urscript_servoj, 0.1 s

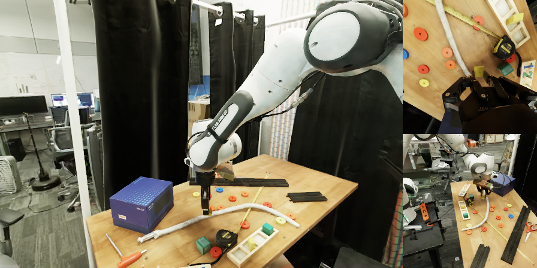R joints -4 29 5 -115 -2 142 -40, 601 3 71, -3 1 -100, -66 75 3, 27. Camera 129 469 541, 70 -67 -25, -70 -72 -3
servoj([-0.0758, 0.5072, 0.0791, -1.9991, -0.0382, 2.4865, -0.6976])
rq_move(174)

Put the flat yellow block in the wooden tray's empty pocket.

servoj([-0.1302, 0.3647, 0.1093, -2.2010, -0.0615, 2.5674, -0.8854])
rq_move(255)
